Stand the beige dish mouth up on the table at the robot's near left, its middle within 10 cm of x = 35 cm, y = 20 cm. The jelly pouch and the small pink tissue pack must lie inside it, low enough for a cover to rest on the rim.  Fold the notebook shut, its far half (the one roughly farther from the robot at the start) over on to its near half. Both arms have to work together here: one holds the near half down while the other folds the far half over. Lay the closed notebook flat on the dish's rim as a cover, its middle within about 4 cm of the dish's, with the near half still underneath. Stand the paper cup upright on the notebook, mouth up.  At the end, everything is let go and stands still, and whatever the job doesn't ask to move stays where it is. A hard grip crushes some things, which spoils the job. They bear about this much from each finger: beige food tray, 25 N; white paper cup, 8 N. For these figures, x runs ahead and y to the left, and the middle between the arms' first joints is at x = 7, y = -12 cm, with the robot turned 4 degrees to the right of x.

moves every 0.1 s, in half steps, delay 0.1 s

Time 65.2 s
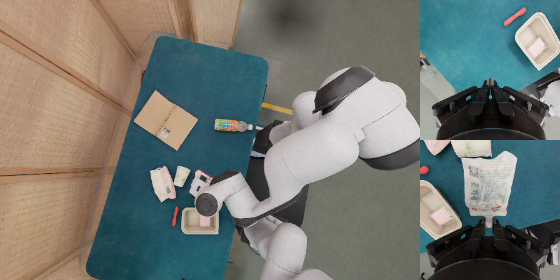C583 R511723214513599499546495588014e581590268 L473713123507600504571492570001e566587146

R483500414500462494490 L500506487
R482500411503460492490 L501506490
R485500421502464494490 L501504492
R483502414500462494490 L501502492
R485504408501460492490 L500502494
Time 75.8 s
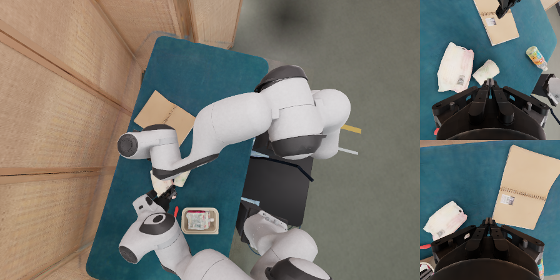C583 R443719267501600506535494593001e550606276 L460716222521586547578456545001e540590175

R454500567 L467514577510510495499
R451502568501502503499 L464516579510510495499
R451502570501502503499 L463516582512512496499
R444502576501502504499 L462514593515512494499
R454500565 L467516577512510496499
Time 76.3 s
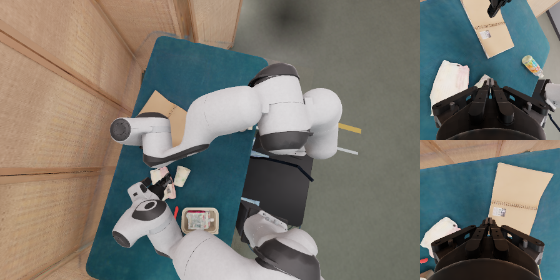C583 R434719280498600507541494591001e546610280 L455716236524582552579453539001e534594183

R453500568499502502499 L466522579513510494499
R450500572497502501499 L467526582515510494499
R446500577497504501499 L467528590516510495499
R457500563 L472526575514510496499
R456502565496504499499 L476538576515510494499
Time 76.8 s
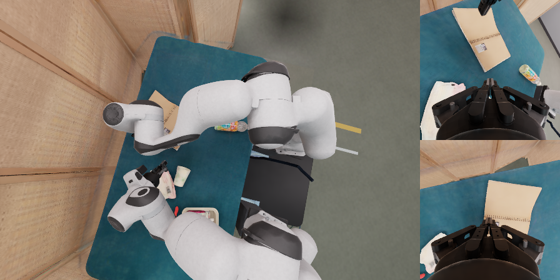C583 R425719293494599509545495589001e541615283 L450718250525578557580450534001e528599190

R454500565496504501499 L479546579515510494499
R450498572496504501499 L479554586516512495499
R458498560 L483548573515510494499
R457502563494504498499 L490560564515510494499
R454506565494504500499 L497568558515510494499
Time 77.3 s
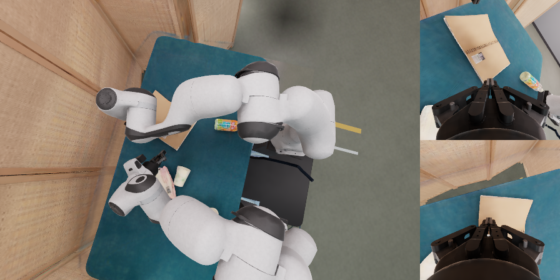C583 R417719306491599509550496587001e536622288 L448724262527574561580447528001e522605197

R447508573494506500499 L501576558516510495499
R456508559494502500499 L502566549514508496499
R459526558494502500499 L504566544512506496499
R461544552494502500499 L505566540510506497499
R461556552494502500499 L507566536509504499499
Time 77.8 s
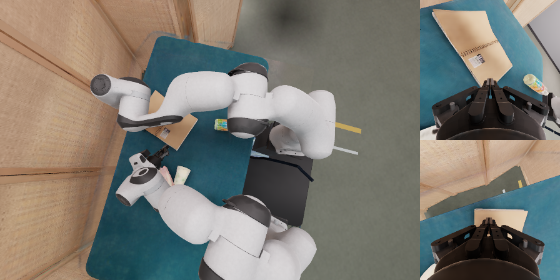C583 R409721317489599509554498584001e531631292 L449734269530570564580445523001e517612202

R471544536 L500552530507504498499
R479546524 L500546525506504500499
R488544511 L498540525
R494540504496496499499 L496536524
R497536503 L498536523
